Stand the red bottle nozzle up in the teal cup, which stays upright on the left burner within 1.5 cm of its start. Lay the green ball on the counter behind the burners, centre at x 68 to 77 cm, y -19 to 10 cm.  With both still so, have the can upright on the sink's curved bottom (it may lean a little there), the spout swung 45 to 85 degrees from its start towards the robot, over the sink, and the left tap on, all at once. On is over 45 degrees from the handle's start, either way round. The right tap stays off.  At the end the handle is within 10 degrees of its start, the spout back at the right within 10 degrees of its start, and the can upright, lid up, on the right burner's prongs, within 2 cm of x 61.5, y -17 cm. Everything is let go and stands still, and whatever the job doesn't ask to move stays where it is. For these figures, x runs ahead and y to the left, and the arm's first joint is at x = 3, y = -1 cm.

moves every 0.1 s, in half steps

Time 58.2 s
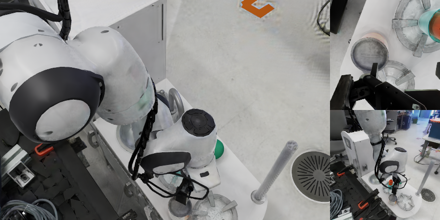C559 R516760340502600497546502589087e454601325

R463476446499524492500
R468478454499522492500
R473480459499520492500
R478480467499518494500
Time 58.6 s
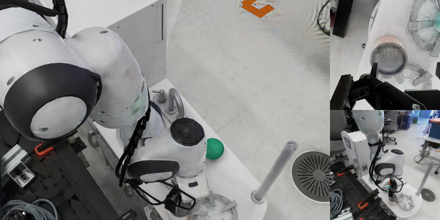C559 R511760334503600495553502585087e453599325

R483480474501516494500
R487480477501516494500
R487480479501514494500
R489480479501514494500
